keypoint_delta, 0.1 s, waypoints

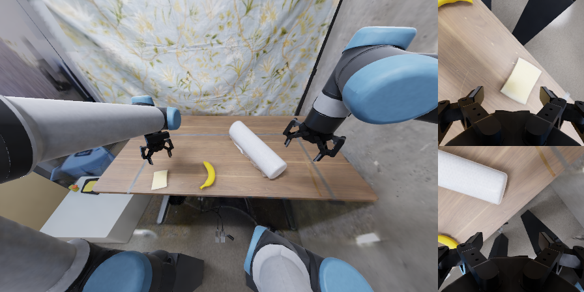R 270 320 279, -1 100 0, 71 1 -70, 85. L -307 501 393, 3 95 -32, -73 -20 -66, 85. Camera 630, -1 72 69, 100 2 0

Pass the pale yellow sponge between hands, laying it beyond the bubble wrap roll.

R500500500 L469550509491504511529483459
